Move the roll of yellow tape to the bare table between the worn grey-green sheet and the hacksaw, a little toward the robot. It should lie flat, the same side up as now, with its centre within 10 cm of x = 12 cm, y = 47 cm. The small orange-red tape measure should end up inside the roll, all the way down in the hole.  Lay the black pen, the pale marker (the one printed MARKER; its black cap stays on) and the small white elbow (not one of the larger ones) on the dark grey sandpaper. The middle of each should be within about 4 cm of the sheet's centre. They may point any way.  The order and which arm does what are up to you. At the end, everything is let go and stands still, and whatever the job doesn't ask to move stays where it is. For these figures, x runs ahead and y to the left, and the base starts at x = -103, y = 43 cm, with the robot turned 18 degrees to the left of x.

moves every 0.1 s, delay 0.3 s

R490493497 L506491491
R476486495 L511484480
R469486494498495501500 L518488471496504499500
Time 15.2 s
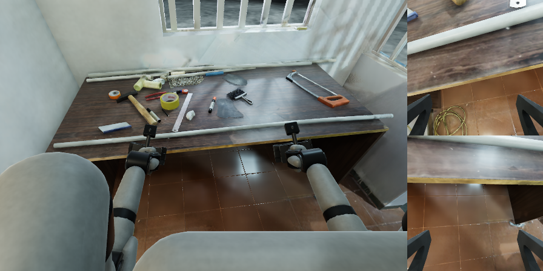C546 R585657387514566574598478502089e574603270 L445658386489567573598521496089e454603269

R467496490495490502500 L518498466493509499500
R467500489493487503500 L516502465493511499500
R469501490492486502500e508497501 L518504466493512498500
R467501491491486501500 L520507465492512498500
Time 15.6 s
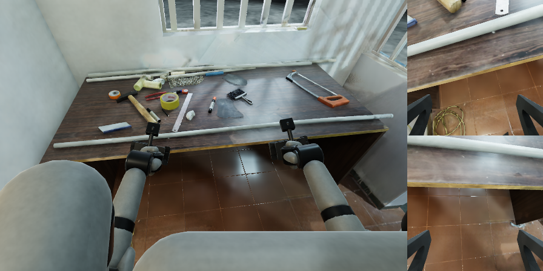C546 R578651386511568573597478506089e574603269 L451651380492568573597521491089e452605263

R467497494493486501500 L519507465492512499500
R468495495493486501500 L520506466492512500500
R470497494493486500500 L519506466492512500500
R468497494493485500500 L519506466492512500500
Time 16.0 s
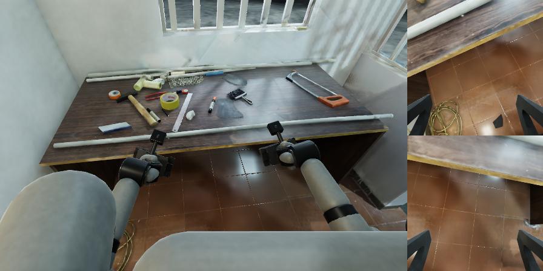C546 R566653381496577564595483526089e578602269 L459650368506573568595517473089e444603254

R468498493493485499500 L518506466492512500500
R470498493492486498500 L519506465492512500500
R470500492492487498500 L518505466492512501500
R471498494493487498500 L519506466492511502500
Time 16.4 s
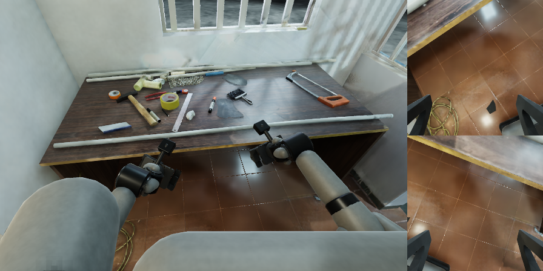C546 R554652378484583554588487546089e582598273 L467650356518579559588514455089e437600248

R470498494493486497500 L518505467493511502500
R471498493493486497500 L518504467493512502500
R470497494494487497500 L516504467493512502500
R470497494494487496500 L516503468494511503500
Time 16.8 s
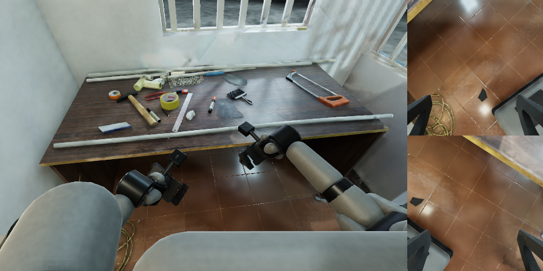C546 R542653374477589540577491563089e583592281 L476651343526584548579510440089e430595246

R467497494494486496500 L515503470494511504500e484482510
R467496495494486496500 L515503470494511504500e485481514
R468496495495487496500 L511499476496510505500
R478496498497492498500 L504499488498506504500
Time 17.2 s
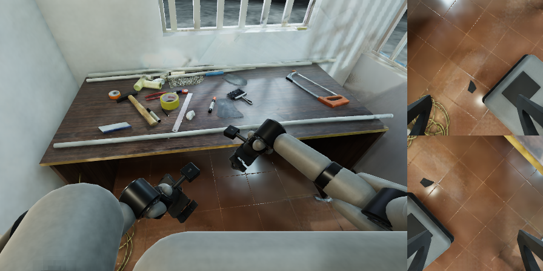C546 R532653370477594526564495577089e582585289 L486652328533588535567504426089e425590246

R480496497498493498500 L504500489499505504500
R480499495497492496500 L504500489499506505500
R479500494496491496500 L509501484497507503500e494488516
R482496498498494499500 L501501495499503503500e494488515
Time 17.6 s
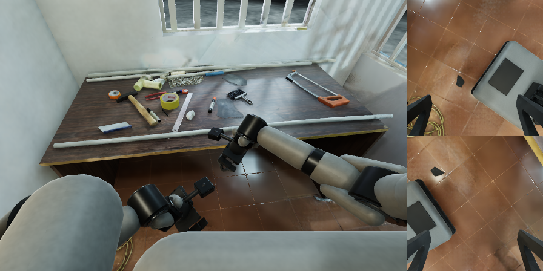C546 R522653369478596516552497586089e577580296 L492652318535591524556500417089e421585250

R486496500500495499500 L496500500501502504500
R487499497499495498500 L501501497501503503500
R487501495498495498500 L503501493500503502500
R486498497499495499500 L501501498500502502500e498492512
